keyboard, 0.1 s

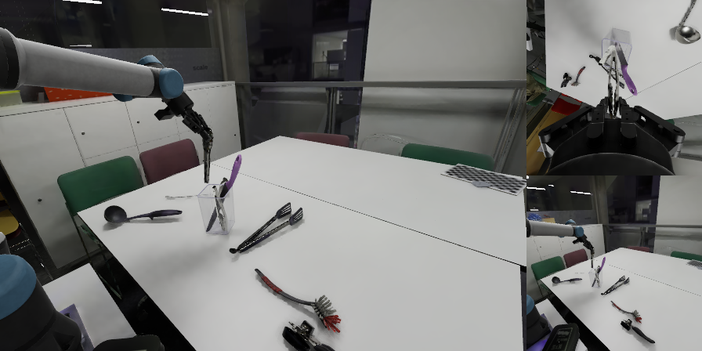R -208 219 841, 57 80 -16, 8 14 99, 21. Camera 587, -3 41 91, 100 6 0

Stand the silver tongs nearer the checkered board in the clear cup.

> a1 f1 w1 e1 l1 x21
